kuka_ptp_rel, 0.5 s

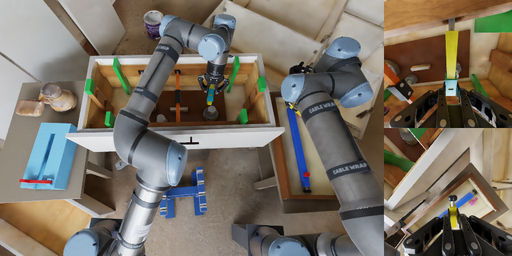R joints -84 -101 -90 -85 87 -47, 553 -438 747, -8 -7 -99, 80 -60 -3, 18. L joints -112 -147 -21 -124 85 -16, 616 -78 707, -38 6 -92, -10 -99 -2, 28. Camera 148 6 1476, 37 -1 -93, 4 -100 2

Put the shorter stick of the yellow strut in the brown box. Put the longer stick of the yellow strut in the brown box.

R: PTP_REL {A1 -8.05, A2 -4.67, A3 -5.53, A4 6.92, A5 0.69, A6 20.68}
R: GRIP(0.2)
L: GRIP(0.2)
